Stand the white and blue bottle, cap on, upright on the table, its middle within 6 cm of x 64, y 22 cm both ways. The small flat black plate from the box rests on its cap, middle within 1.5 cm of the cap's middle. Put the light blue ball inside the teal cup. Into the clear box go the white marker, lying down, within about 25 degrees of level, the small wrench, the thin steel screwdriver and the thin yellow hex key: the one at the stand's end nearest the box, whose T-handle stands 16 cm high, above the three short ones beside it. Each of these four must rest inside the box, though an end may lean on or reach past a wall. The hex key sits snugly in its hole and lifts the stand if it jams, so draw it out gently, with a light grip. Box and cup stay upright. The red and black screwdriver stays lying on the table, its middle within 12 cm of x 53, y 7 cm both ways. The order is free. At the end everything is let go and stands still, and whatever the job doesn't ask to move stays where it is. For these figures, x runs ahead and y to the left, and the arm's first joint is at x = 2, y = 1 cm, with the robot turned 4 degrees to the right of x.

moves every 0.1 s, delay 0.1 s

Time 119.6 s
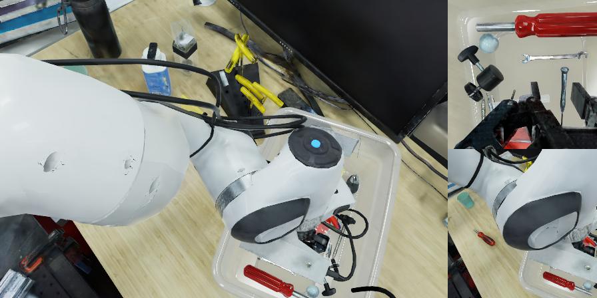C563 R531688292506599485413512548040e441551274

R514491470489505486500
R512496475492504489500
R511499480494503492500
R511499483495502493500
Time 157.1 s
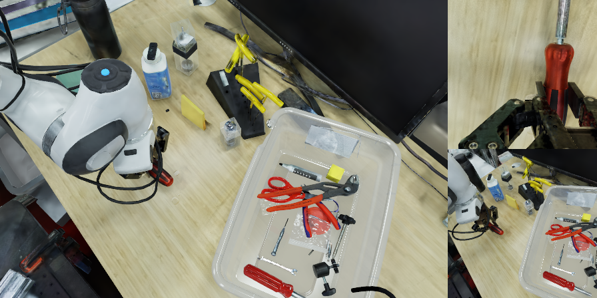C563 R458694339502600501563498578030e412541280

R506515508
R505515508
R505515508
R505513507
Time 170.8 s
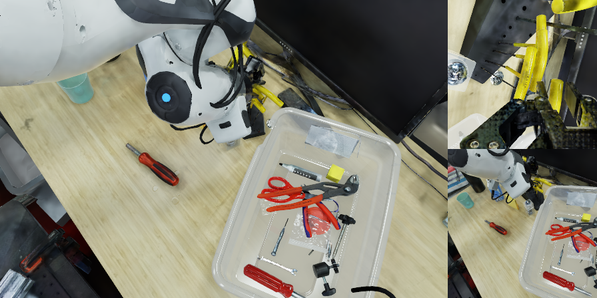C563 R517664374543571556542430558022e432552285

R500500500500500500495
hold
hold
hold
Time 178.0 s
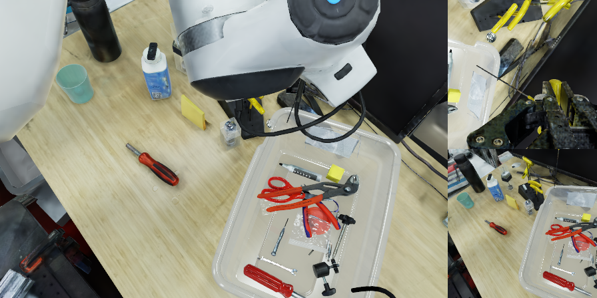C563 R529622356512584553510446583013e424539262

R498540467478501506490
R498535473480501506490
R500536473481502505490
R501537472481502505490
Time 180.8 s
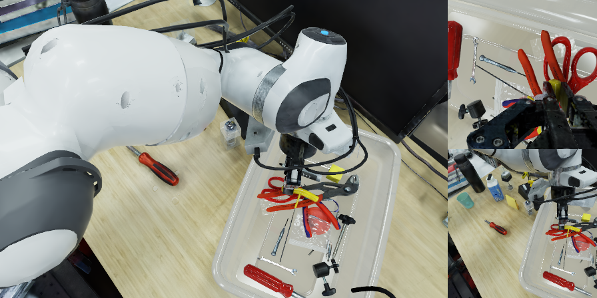C563 R533687323497593464518536592013e450568285

R499505489494501500490
R499503490494501500490
R499502490494501500490
R499502490494502500490
R499502490494502500490
R499502490494501500490
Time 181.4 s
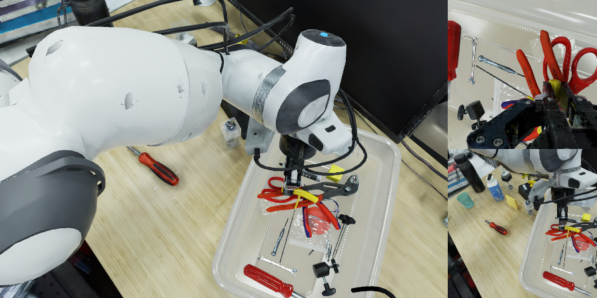C563 R533688323497593463518537591013e451569286

R499501492495501500490
R500500495497501500490
R500498497
R500498499
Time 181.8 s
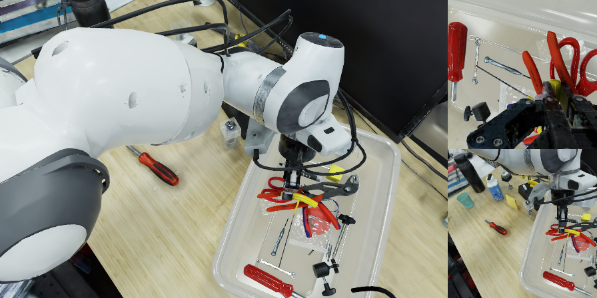C563 R533689321496591459519541589013e451570287

R500498499
hold
hold
hold
R499499500500499500523
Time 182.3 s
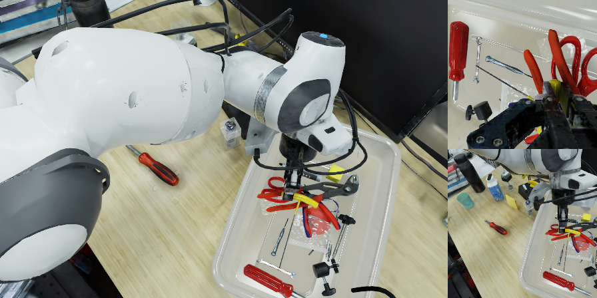C563 R533689321496591459519541589013e451570287

R499499500500499500523
R499499500500500500522
R499499500500500500514
R499499500500500500505
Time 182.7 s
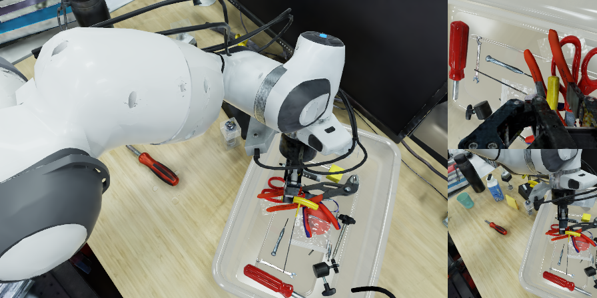C563 R533689321496591459519541589033e451570287

hold
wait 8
R499491503
R500482507
R500472510
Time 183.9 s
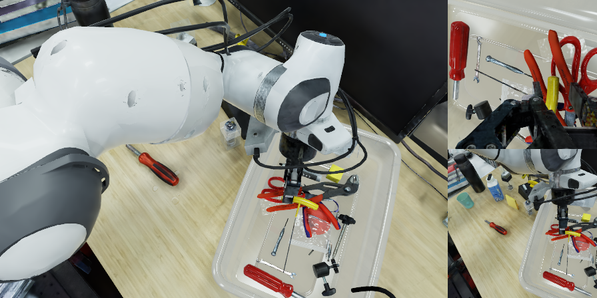C563 R533688321496591459519541589036e451570287

R501465512501500500500
R501456511505500500500
R500449510509500501500
R499442507512499502500
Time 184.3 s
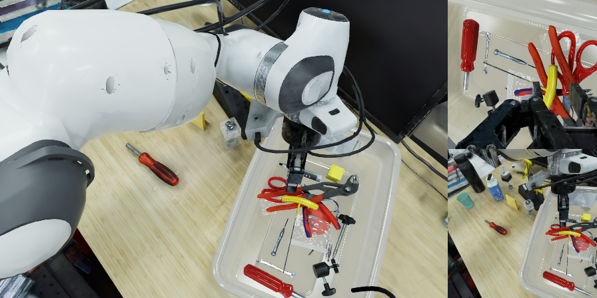C563 R534677324498591459520540589036e448566286

R496437503514499503500
R495440500514498504500
R493446499514498504500
R492457499512497504500
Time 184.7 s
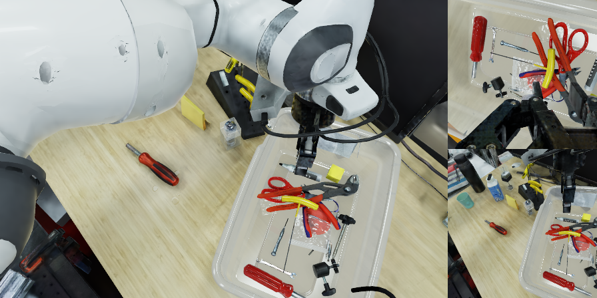C563 R536658325499595469522530593036e444558281

R491466500511497503500
R492481501508497503500
R492493501506497503500
R494501502504497503500
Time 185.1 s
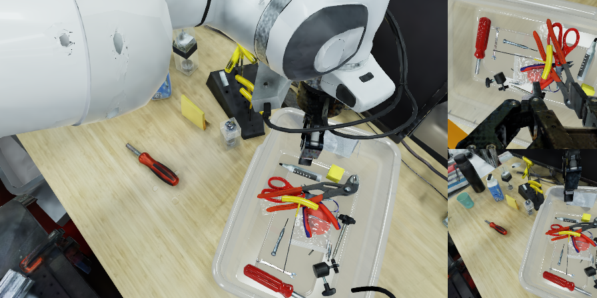C563 R535647324499597476522523595036e440552276

R495505502504498503500
R497505503504498503500
R498504503504498503500
R500502502503498502500
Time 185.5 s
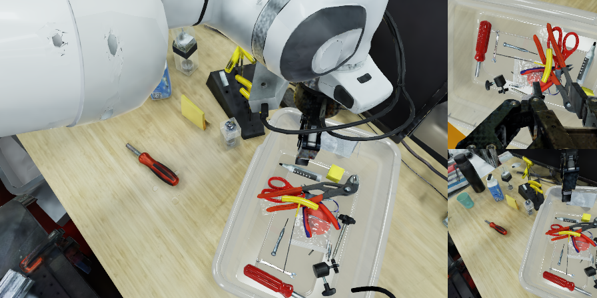C563 R533647325498597477521523595036e439551275

R501501502
R501501502
R501501503
R501501502
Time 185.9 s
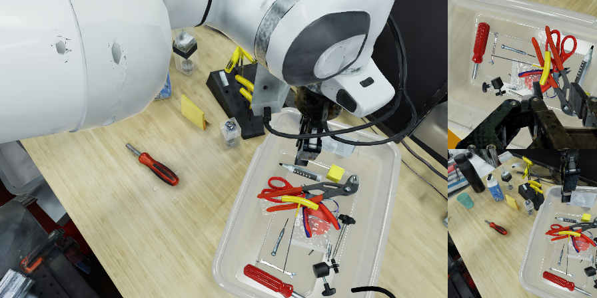C563 R533647325496598479519521596036e440551275

hold
hold
hold
hold
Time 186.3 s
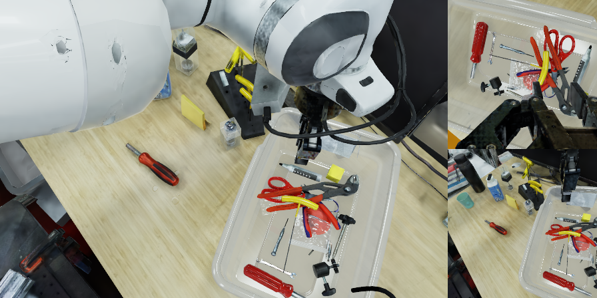C563 R533647325497598480519521596036e439551275

hold
hold
hold
hold
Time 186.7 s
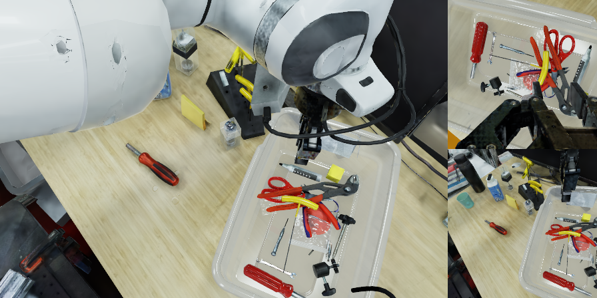C563 R533647325497598480519521596036e439551275

hold
hold
hold
hold
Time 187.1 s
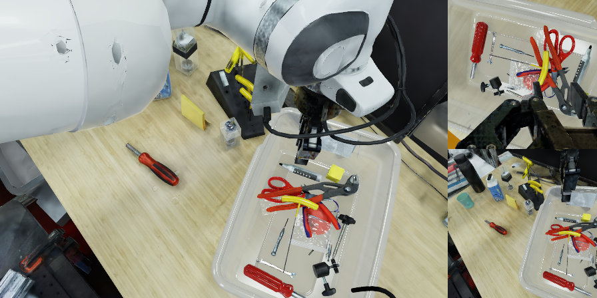C563 R533647325497598480519521596036e439551275

hold
hold
hold
hold
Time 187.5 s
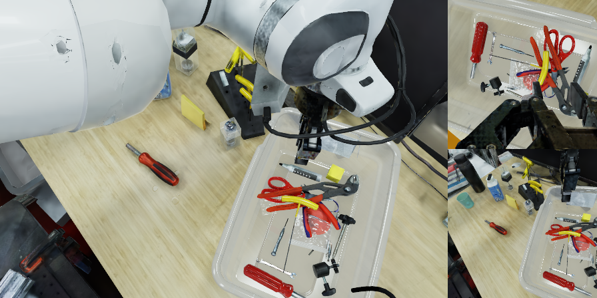C563 R533647325497598480519521596036e439551275

done
